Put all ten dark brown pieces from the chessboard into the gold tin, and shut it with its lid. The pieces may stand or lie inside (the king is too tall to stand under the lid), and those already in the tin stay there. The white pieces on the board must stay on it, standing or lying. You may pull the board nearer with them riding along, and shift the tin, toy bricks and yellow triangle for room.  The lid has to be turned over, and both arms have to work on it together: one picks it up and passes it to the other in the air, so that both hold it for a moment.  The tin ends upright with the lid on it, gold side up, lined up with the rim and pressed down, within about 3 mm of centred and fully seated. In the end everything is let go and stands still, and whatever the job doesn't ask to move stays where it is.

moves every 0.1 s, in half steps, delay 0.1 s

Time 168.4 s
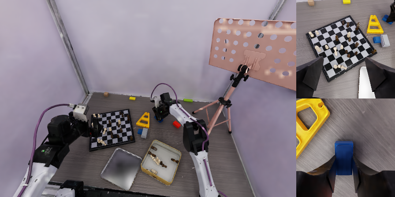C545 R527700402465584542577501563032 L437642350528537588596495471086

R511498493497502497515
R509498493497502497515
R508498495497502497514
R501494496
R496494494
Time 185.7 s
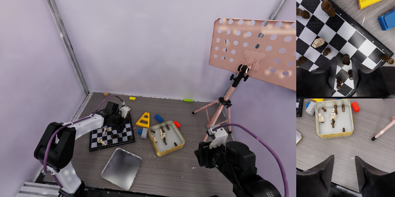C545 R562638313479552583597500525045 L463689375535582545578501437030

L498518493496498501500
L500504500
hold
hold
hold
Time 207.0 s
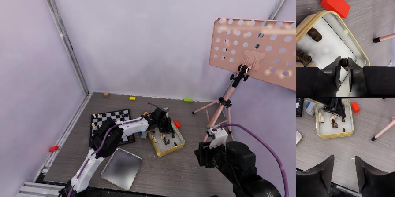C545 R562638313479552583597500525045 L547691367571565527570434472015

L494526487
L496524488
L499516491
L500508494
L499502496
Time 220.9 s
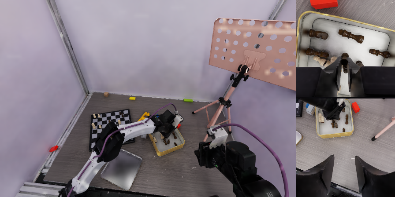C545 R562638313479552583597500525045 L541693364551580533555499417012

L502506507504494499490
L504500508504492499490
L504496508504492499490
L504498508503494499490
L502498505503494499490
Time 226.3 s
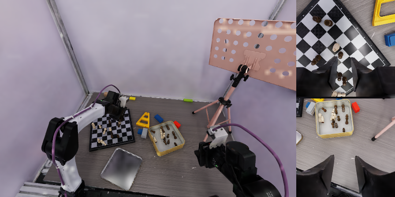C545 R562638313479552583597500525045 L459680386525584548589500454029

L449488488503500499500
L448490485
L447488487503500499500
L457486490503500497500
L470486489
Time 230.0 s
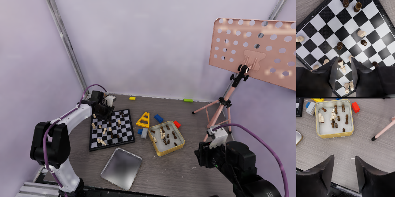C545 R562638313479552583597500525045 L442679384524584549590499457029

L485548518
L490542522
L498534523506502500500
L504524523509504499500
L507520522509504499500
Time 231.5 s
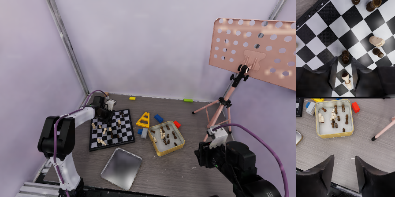C545 R562638313479552583597500525045 L440692388522585548591499459029

L509500505
L507502505
L506502502
hold
hold
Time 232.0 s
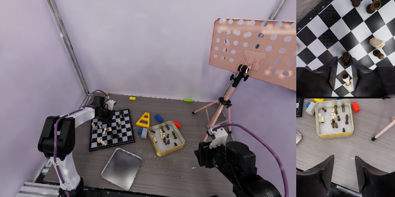C545 R562638313479552583597500525045 L440692389523584550591500459029

hold
hold
L500500500500500500478
L501500498500500500478
L500500500500498500485
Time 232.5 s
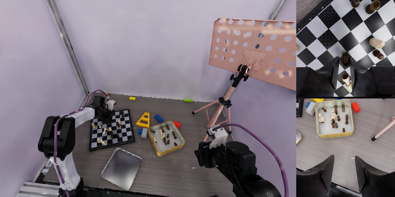C545 R562638313479552583597500525045 L440692389523584550591500458023

L500500500500498500494
L498500499500498500494
L498500499500498500494
L498482499
L500464500
L503424499
L504384499
L533374502503504499490
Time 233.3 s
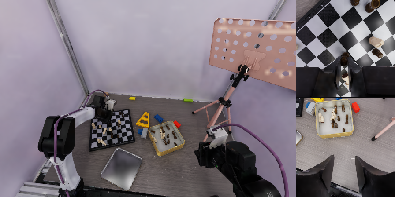C545 R562638313479552583597500525045 L440691389523585548591499458014

L559380496504508499490
L579406482503512499490
L588438475497512501490
L585454478499510502490
L584462486501508503490
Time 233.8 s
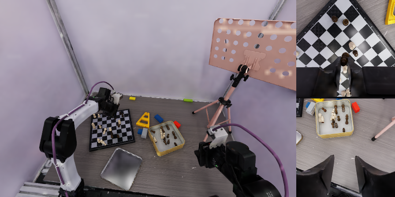C545 R562638313479552583597500525045 L453677389528584547587499450014

L558470493
L559476496499504502490
L563484497499504502490
L579486495499508502490
L565488492499506502490
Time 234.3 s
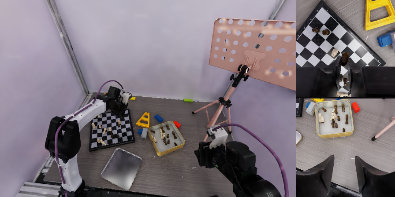C545 R562638313479552583597500525045 L465674388531583546583499444014

L566484488499506502490
L564482489499504502490
L579482488501508503490
L564484489501506503490
L566488484499508504490
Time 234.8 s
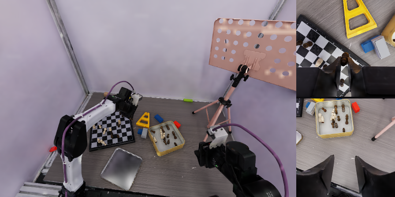C545 R562638313479552583597500525045 L482674385536583542577499436014

L562486482499506504490
L575484481501508503490
L560484482
L563486474501506503490
L562484476501506503490
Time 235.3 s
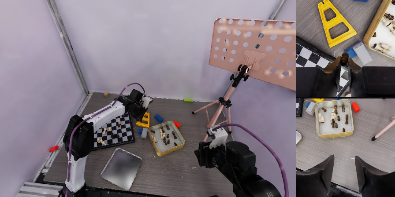C545 R562638313479552583597500525045 L496674381540583538571499429014

L574482474501508503490
L560484477501506503490
L560488471499508502490
L559488468499508504490
L570486466501510503490
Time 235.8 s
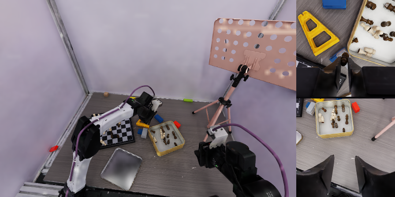C545 R562638313479552583597500525045 L509674376543583535565499424014

L556486474501506503490
L552508470501506503490
L545526476501504503490
L551538478501504503490
L541550487
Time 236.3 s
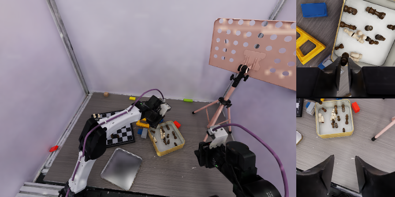C545 R562638313479552583597500525045 L520677370545584531558499419014

L528554493
L512548502
L505536510505494498490
L508528514505494498490
L507518515505494498490
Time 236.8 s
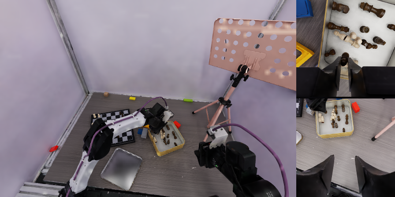C545 R562638313479552583597500525045 L523687367544585529556499417014

L506516513505494498490
L503516510504496499490
L501516509504496499490
L501514509504496499490
L501516509504496499490
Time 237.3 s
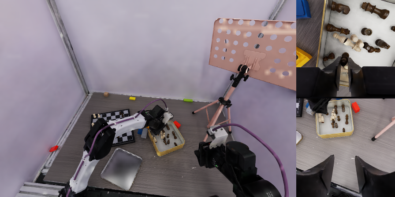C545 R562638313479552583597500525045 L524691367545584529556499417014

L501512509
L501506509
L501502509
L501498509
L499500508
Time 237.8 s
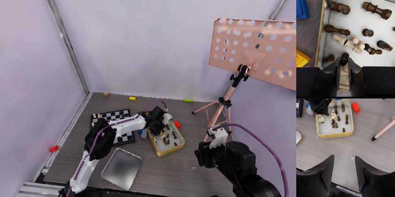C545 R562638313479552583597500525045 L524693367546584530556499417014

L499500508
L500500506
L501498504
L501496504
L501494503
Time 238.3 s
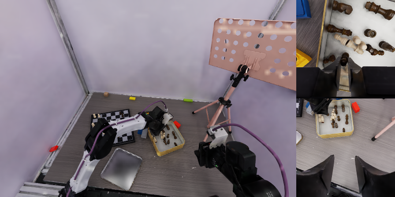C545 R562638313479552583597500525045 L524694368544584531557500418014

L504494501
L504496501
L504494501
L504496501
L504496501
L504496501
L504496501
L502496501
L502496501
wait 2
L501498498500500500514
L501500498500500500510
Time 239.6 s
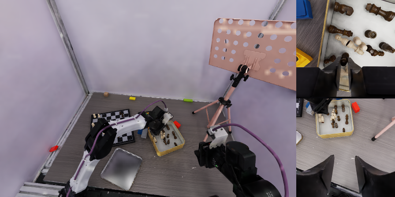C545 R562638313479552583597500525045 L524693369544584532558500418014

L500500500500500500509
hold
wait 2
L501482498
L500464500
L496426499
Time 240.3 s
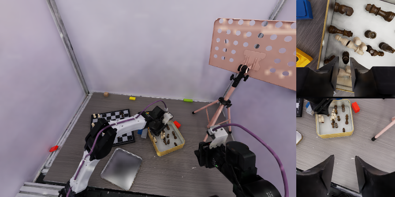C545 R562638313479552583597500525045 L524693369545584532558500418024

L489396494497498501500
L458402487497490503500
L428416482494482504500
L404434478493476506500
L391452479496472505500
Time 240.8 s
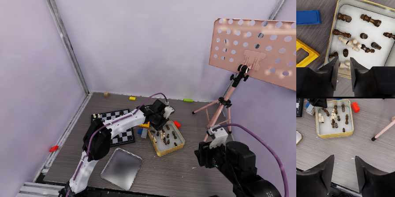C545 R562638313479552583597500525045 L524679369546582533559500420024

L378470489498468506500
L370488493499464504500
L406490502501472503500
L414488503503472499500
L418484502506472496500
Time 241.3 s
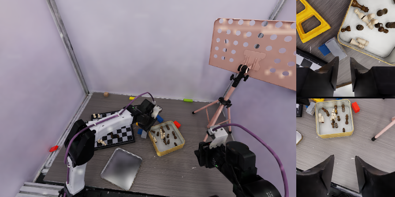C545 R562638313479552583597500525045 L506677366537585537572500430024

L398492494505468498500
L415484499505474498500
L418482502508474496500
L418486502508474496500
L399500491504470499500
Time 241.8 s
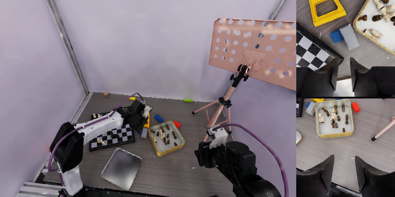C545 R562638313479552583597500525045 L494676365532585542580500440024

L415496494504474499500
L416492497505474498500
L415496494505474498500
L400504487504472499500
L417502489504476501500
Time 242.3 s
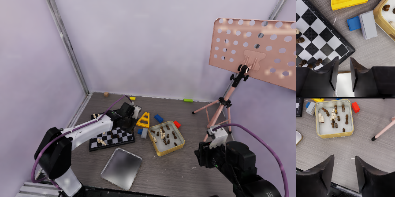C545 R562638313479552583597500525045 L478678362526585547588499453024

L427498490504478499500
L438498494504482499500
L433506490502482501500
L436504489502482501500
L446502491504484501500
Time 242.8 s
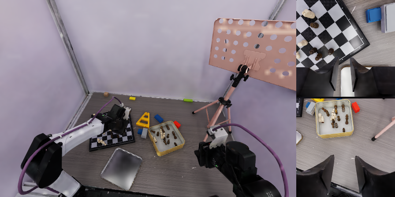C545 R562638313479552583597500525045 L467679361520584549593499463024

L457500490504488501500
L460502492504490501500
L462502493502490501500
L460504492502490501500
L460502492502490501500
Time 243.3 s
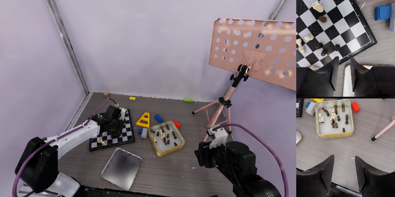C545 R562638313479552583597500525045 L462679360518584551595499467024

L463502491502490501500
L469502491502492501500
L476500491502494501500
L479502492
L481500493
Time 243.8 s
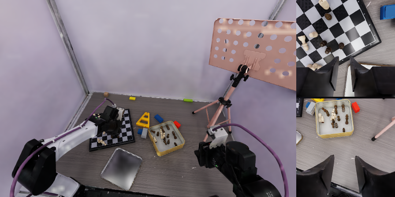C545 R562638313479552583597500525045 L459680360517584552595499470024

L481500493
L481502493
L483500494
L489500496
L494500500
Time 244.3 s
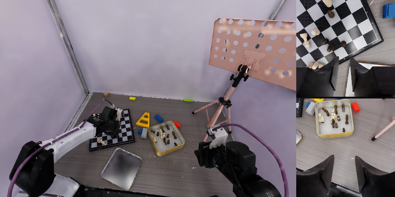C545 R562638313479552583597500525045 L458680359516584552596499471024

hold
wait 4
L501512503
L502522507
L504540512
L505552517
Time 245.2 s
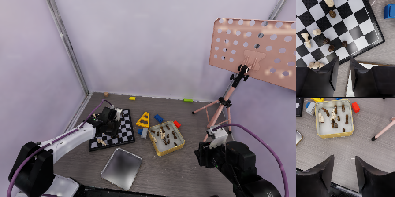C545 R562638313479552583597500525045 L457680359516583553596500472024

L506554519
L506550517
L506538517
L507532515
L506532513
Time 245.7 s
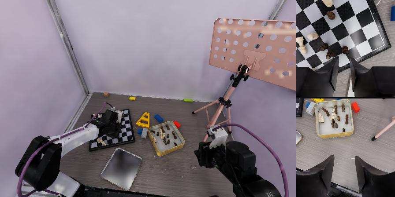C545 R562638313479552583597500525045 L457688361515583553596500473024

L505532510
L505530510
L504530508
L504530508
L503526503
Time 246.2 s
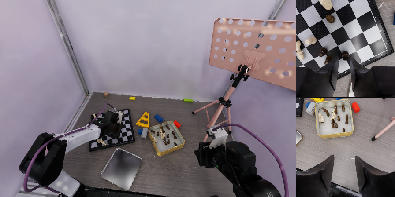C545 R562638313479552583597500525045 L458691363515583554596500473024

L504520501
L504516501
L502514501
L503514499
L503514499
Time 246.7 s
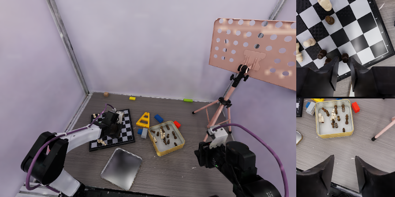C545 R562638313479552583597500525045 L458692364515583554596500473024

L501514498
L503508499
hold
hold
hold
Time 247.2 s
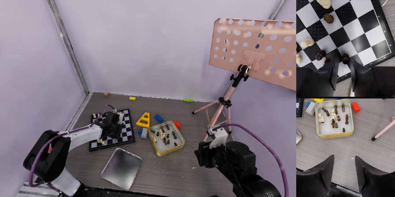C545 R562638313479552583597500525045 L458694363515584553596500473024

hold
L502498501500500500482
L502498501500500500482
L502498501500500500487
L502498501500500500495
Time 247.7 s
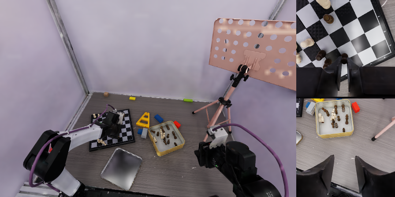C545 R562638313479552583597500525045 L458694363515584553596500472011

L502498501500500500495
L502498501500500500495
L500478500
L502460501
L504418501
L506380500
L530380500503504499490
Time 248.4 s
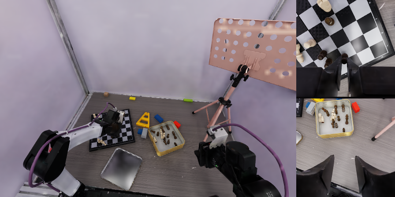C545 R562638313479552583597500525045 L458692364514584552596500472011

L550400497504508499490
L566436488500510500490
L576472485495510502490
L580492495495508502490
L582504502497506501490
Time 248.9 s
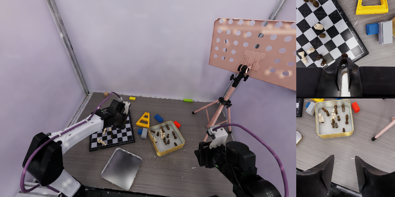C545 R562638313479552583597500525045 L468673368521580556594500466011

L561506501
L563498504500504500490
L571490511505504498490
L586488515505506498490
L570494507505506498490
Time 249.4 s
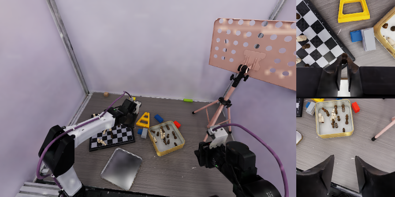C545 R562638313479552583597500525045 L484674370524581554591500459011

L572494507505506498490
L571492509505506498490
L590486516508506495490
L576490509506506496490
L573494503506506496490
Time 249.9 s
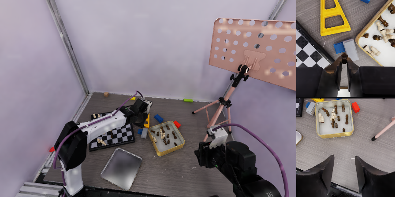C545 R562638313479552583597500525045 L498674372529579554588500453011

L576492507506506496490
L591486512508508495490
L576490507506506496490
L575494500505508498490
L573494499505508498490
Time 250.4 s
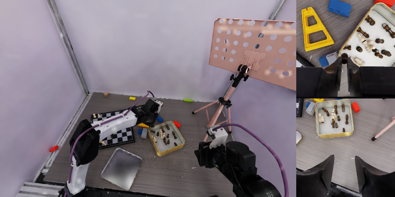C545 R562638313479552583597500525045 L514674373535577554584500446011

L589492503505510498490
L572496496504508499490
L569510493502510501490
L565522492503510503490
L575526498504512501490
